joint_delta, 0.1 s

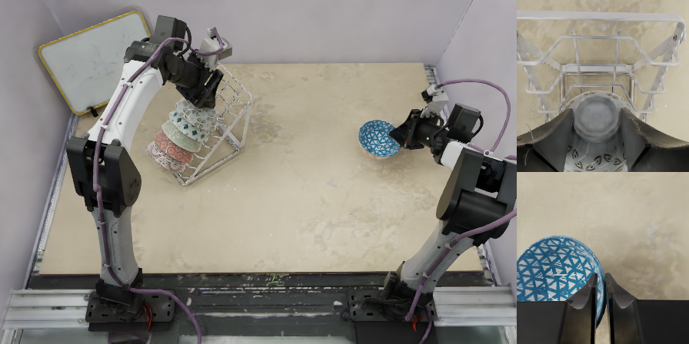R joints -23 105 59 7 -43 -9, 446 -371 87, 78 41 -47, 29 -91 -30, 7. L joints -14 119 120 -57 23 30, 474 137 202, 39 -51 -77, -78 -63 2, 49. Camera -165 15 963, 48 -1 -87, 0 -100 1

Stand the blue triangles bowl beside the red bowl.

R500500500501500500493 L494503497504491507458
